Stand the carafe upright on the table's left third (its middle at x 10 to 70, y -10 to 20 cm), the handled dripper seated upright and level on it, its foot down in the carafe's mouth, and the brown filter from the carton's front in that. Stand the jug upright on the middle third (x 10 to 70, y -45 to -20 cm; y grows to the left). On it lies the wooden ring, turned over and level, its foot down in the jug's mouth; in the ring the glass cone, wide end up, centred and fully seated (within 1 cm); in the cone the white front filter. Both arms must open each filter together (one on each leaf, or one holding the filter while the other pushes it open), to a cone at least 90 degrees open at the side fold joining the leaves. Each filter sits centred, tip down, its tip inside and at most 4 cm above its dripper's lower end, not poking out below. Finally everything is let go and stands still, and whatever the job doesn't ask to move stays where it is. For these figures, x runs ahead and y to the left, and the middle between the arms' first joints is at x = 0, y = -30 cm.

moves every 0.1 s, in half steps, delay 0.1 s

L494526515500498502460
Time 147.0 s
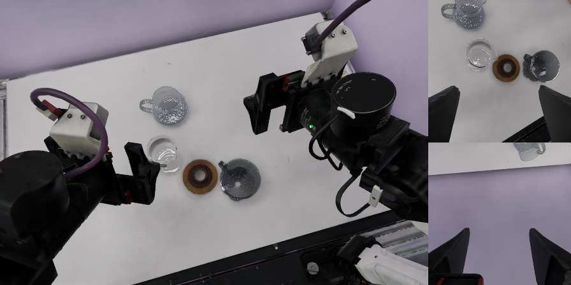C571 R519609313457539581410483461089 L461617284526557578596480482089

L490552531497496503460
L487572544497496505460
L490548541501496504486
L490542549507498504490
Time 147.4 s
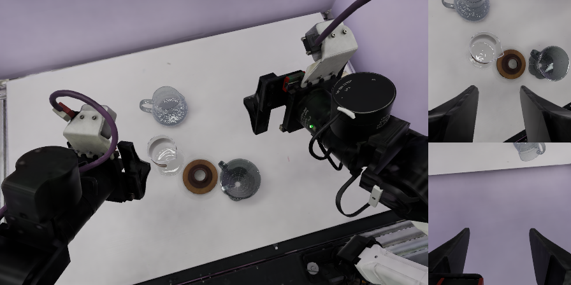C571 R519609313457539581410483461089 L460626286524562575597481485042

L489540551509498504500
L485554560509496506500
L489540551507498506500
L489542553507498506500
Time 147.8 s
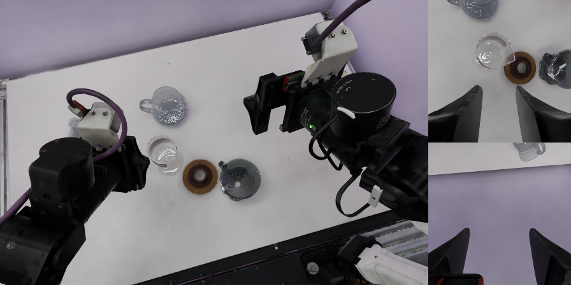C571 R519609313457539581410483461089 L458636291521564574598483488037

L486540554509496504500
L483548558509496506500
L488542548507496506500
L489534545509498506500
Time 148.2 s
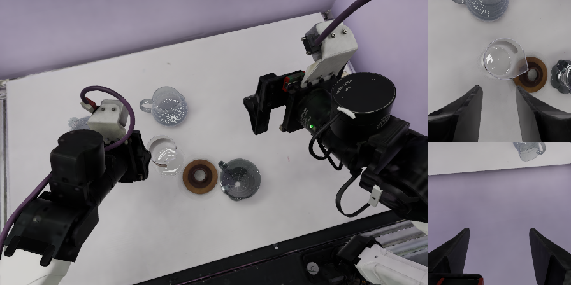C571 R519609313457539581410483461089 L456646297518566573598485490037

L490522541509498504500
L488520540509498504500
L489522536507498504500
L492520531507498504500
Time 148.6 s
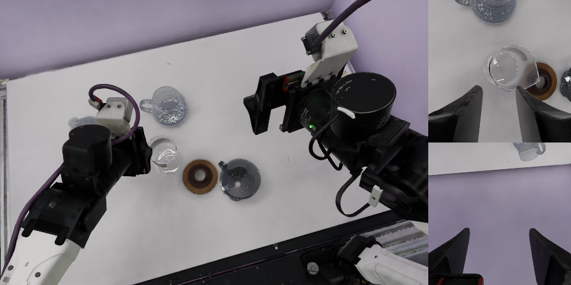C571 R519609313457539581410483461089 L455651301516566573599486491037

L494514525507498504500
L494508525507498504500
L492508525507498504500
L492510523505500503500
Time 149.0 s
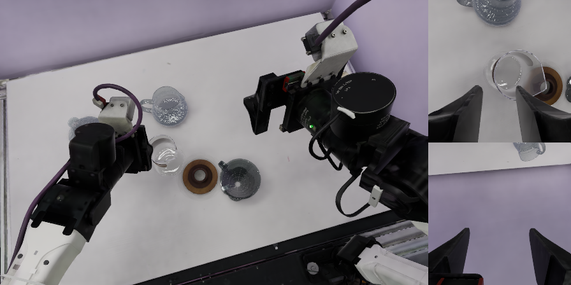C571 R519609313457539581410483461089 L455654303514566574599487492037

L490512522505500503500
L493508519
L494504515
L497498512
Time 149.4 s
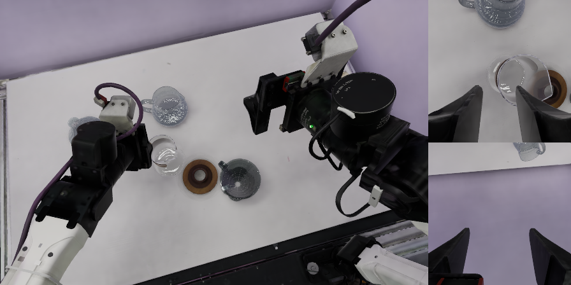C571 R519609313457539581410483461089 L454657305514566574599488493037

L497496512
L498496510
L498496510
L498498508
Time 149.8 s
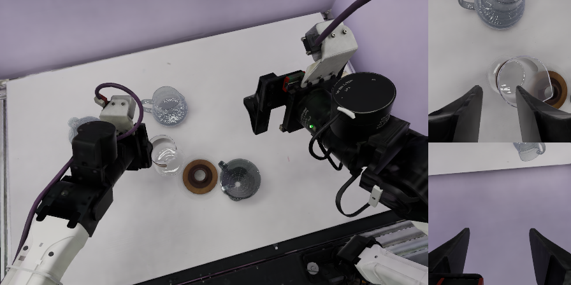C571 R519609313457539581410483461089 L454656305514565574599488492037

L497500505
L497502503
hold
hold
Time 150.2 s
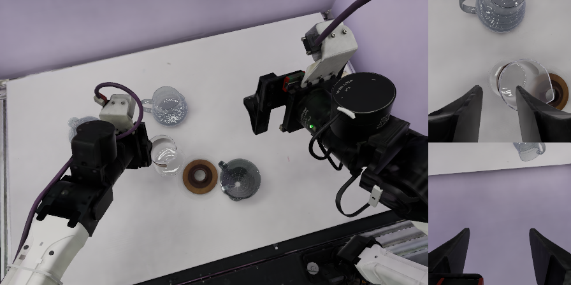C571 R519609313457539581410483461089 L454656306513564575599489492037

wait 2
L503516505
L504530507
L506536510
L506534508
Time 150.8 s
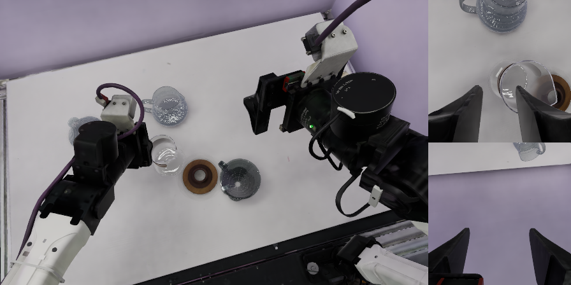C571 R519609313457539581410483461089 L453659307513565575599489492037

L506520508
L506512508
L507506506
L507508504
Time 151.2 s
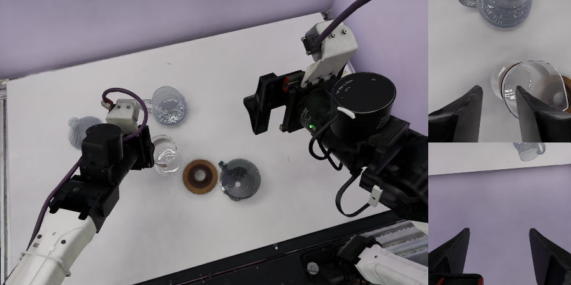C571 R519609313457539581410483461089 L453664307513565575599489492037

L507510504
L506514501
L506516501
L506510501
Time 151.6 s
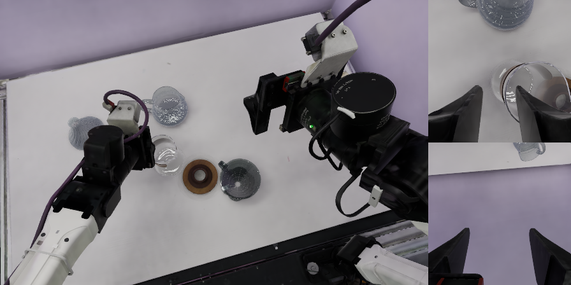C571 R519609313457539581410483461089 L453666308512565575599490493037

L505502503
L505496503
L506496501
L506496501
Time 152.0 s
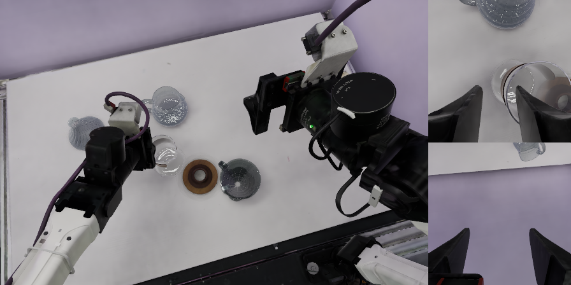C571 R519609313457539581410483461089 L453667308512565575599490493037

L506498500
L506498500
L506498500
L506498500
L504498499
L504498499
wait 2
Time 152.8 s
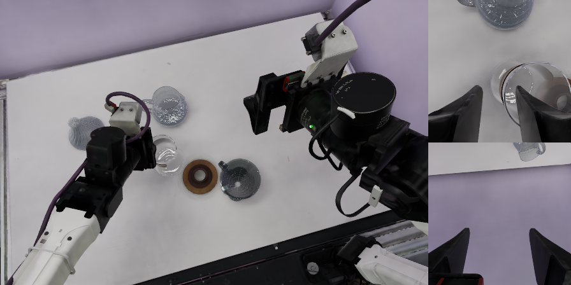C571 R519609313457539581410483461089 L454667308513565575599490492037

hold
L500498500500498500464
L500498500500498500464
L500498500500498500478
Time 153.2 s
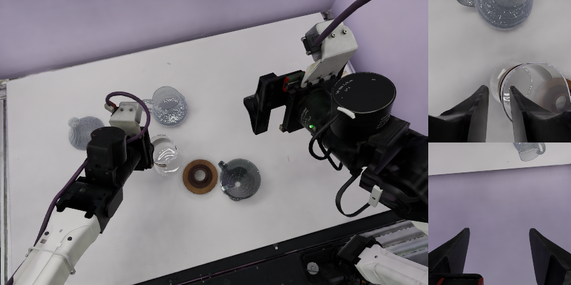C571 R519609313457539581410483461089 L454667308513564575599489493015

L496500499498500500494
L496498499500500500494
L498498500500500500494
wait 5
L496482499
L497466497
L469452484498482500494
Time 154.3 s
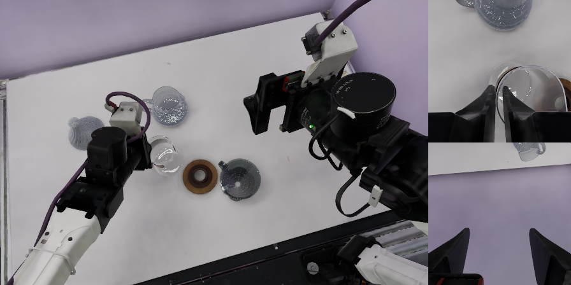C571 R519609313457539581410483461089 L454667308513564575599489493007

L442440469500466500494
L408440456502444499494
L387444450509430498494
L372464445509420498494
